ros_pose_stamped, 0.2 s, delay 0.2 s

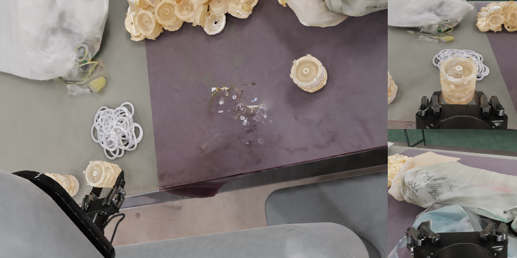R 293 -454 224, 75 29 -59, 35 -94 -2, 88. L 267 444 21, 82 4 -58, 5 -100 0, 58. Camera 79 -221 848, 26 44 -86, -12 -87 -48
right_pose: {position: {x: 0.2933, y: -0.4540, z: 0.2243}, orientation: {x: -0.877, y: -0.156, z: -0.445, w: 0.089}}
right_gripper: {position: 0.0877}
left_pose: {position: {x: 0.2668, y: 0.4439, z: 0.0210}, orientation: {x: -0.887, y: -0.022, z: -0.461, w: 0.010}}
left_gripper: {position: 0.0584}

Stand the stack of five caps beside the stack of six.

right_gripper: {position: 0.0878}
left_pose: {position: {x: 0.2657, y: 0.4683, z: 0.0182}, orientation: {x: -0.886, y: -0.038, z: -0.461, w: 0.018}}
left_gripper: {position: 0.0535}
